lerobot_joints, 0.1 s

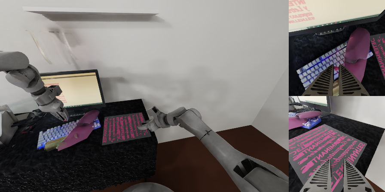R joints -48 -20 -31 -94 7 -49 33, 478 48 19, 46 61 -64, 80 -60 0, 39. L joints -33 70 111 -70 -97 67 0, 432 517 125, 29 1 -96, 2 -100 0, 15. Base. Camera -118 24 608, 86 0 -51, 0 -100 0
{"right_j1.pos": -47.8, "right_j2.pos": -19.5, "right_j3.pos": -30.8, "right_j4.pos": -93.6, "right_j5.pos": 6.9, "right_j6.pos": -48.5, "right_j7.pos": 33.4, "right_grip.pos": 33, "left_j1.pos": -33.0, "left_j2.pos": 70.1, "left_j3.pos": 110.8, "left_j4.pos": -70.5, "left_j5.pos": -97.1, "left_j6.pos": 66.6, "left_j7.pos": 0.1, "left_grip.pos": 12, "forward.pos": 0.0, "left.pos": 0.0, "turn_left.pos": 0.0}

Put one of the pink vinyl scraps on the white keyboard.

{"right_j1.pos": -47.8, "right_j2.pos": -19.5, "right_j3.pos": -30.9, "right_j4.pos": -93.6, "right_j5.pos": 6.8, "right_j6.pos": -48.9, "right_j7.pos": 33.4, "right_grip.pos": 33, "left_j1.pos": -30.9, "left_j2.pos": 68.6, "left_j3.pos": 111.7, "left_j4.pos": -65.2, "left_j5.pos": -93.7, "left_j6.pos": 64.2, "left_j7.pos": -5.1, "left_grip.pos": 10, "forward.pos": -0.2, "left.pos": 0.1, "turn_left.pos": 0.0}
